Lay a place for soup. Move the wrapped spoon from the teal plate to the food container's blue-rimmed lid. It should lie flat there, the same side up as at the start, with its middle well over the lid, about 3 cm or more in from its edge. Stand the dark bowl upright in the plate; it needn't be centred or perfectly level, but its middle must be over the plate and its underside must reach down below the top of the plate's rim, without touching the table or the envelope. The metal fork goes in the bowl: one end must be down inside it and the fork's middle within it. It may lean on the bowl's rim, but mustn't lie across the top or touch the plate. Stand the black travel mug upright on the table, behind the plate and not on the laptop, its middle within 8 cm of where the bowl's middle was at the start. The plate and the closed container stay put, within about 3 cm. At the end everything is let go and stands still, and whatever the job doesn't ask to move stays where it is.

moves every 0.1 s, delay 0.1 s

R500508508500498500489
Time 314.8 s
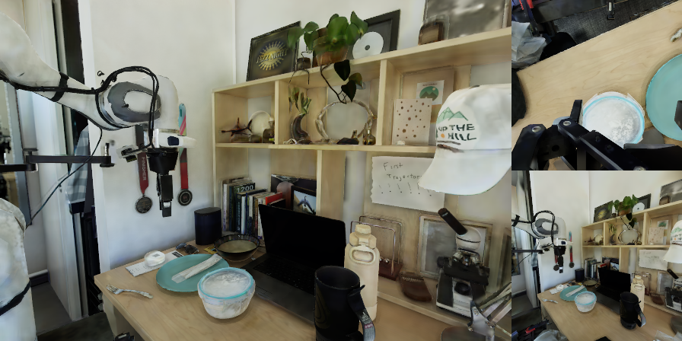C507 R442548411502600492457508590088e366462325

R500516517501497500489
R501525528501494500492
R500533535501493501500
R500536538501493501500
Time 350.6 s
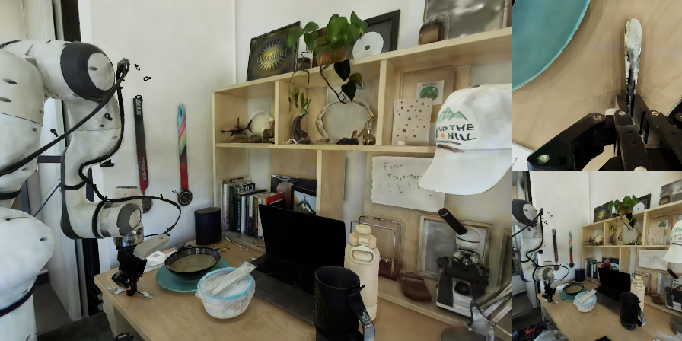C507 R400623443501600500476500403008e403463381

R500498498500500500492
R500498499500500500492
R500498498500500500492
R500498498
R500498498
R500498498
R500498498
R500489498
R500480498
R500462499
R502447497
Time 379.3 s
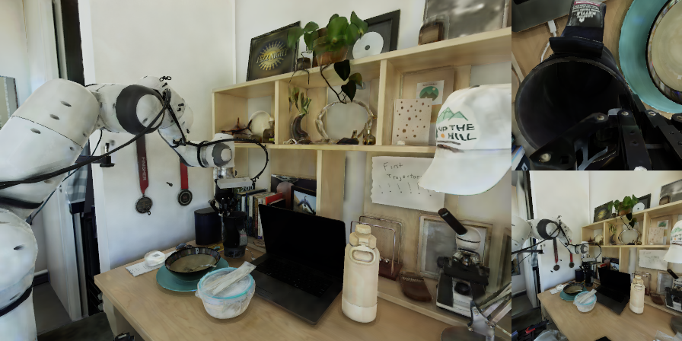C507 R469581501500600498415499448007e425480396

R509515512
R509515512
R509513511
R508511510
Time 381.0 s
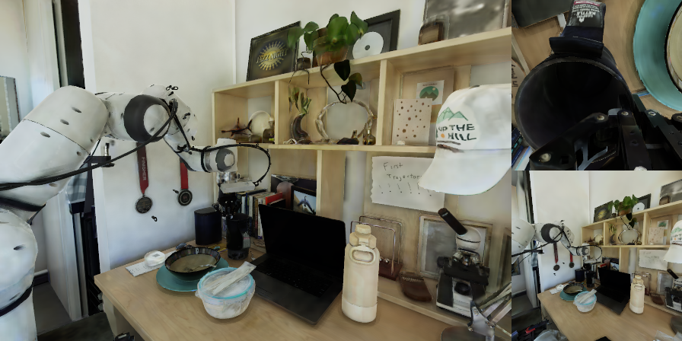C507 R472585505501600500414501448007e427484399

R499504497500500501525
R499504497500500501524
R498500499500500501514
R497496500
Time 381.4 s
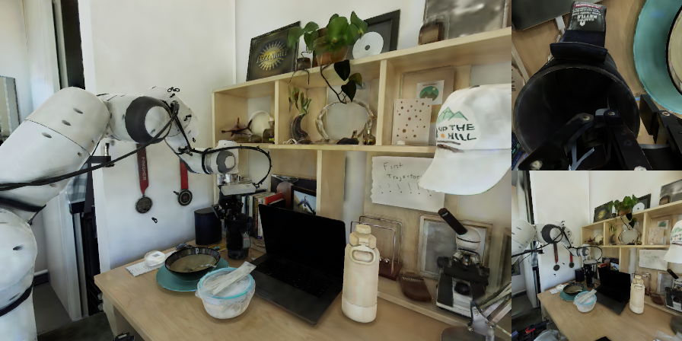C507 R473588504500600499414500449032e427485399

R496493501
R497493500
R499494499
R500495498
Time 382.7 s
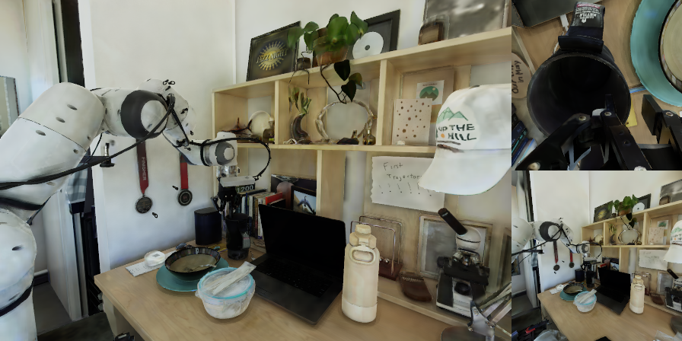C507 R472574504501600500414501448035e425480396

R472450477499500502540
R470461474499501502540
R477478478499501502533
R485491483499502502524
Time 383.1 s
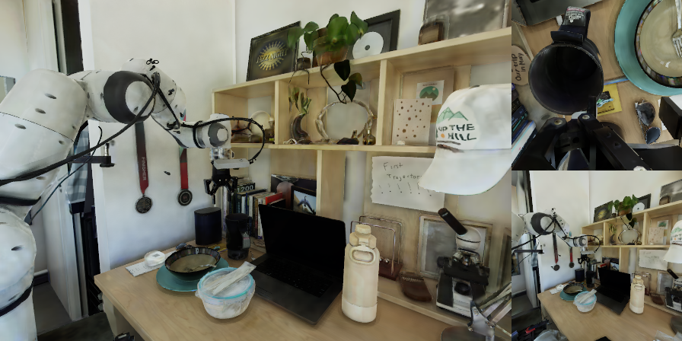C507 R465560500502600501415502447073e421473390

R491500488499502502514
R495503493499502503505
R496503496499502503500
R496502498
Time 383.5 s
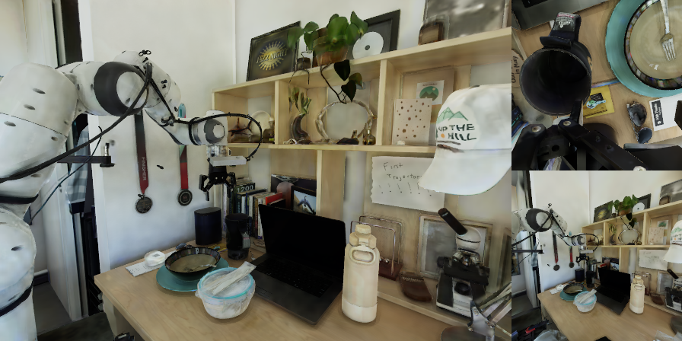C507 R464559497502600500415501447088e419471388

R497501499
R497500499
hold
hold
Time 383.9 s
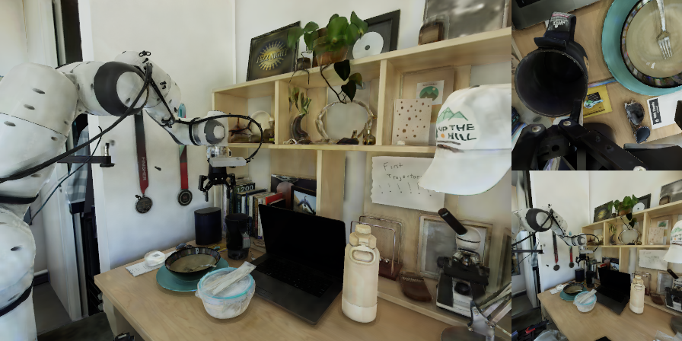C507 R463560497500600499414500449088e419471387

hold
hold
hold
hold
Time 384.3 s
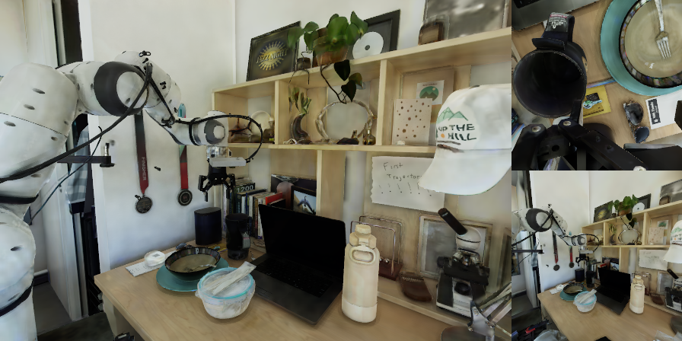C507 R463560497500600499414499449088e419471387

hold
hold
hold
hold
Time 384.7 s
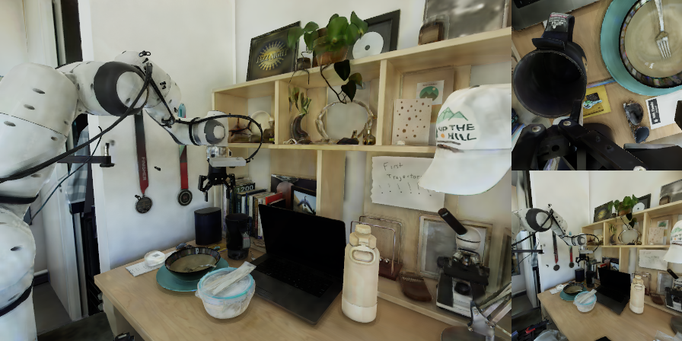C507 R463560497500600499414499449088e419471387

hold
hold
hold
hold
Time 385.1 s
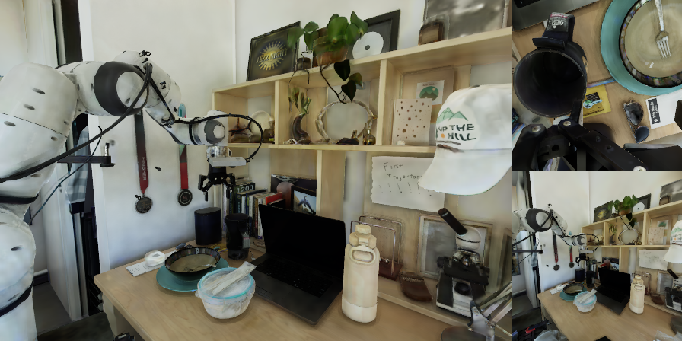C507 R463559497500600499414499449088e419471387

done
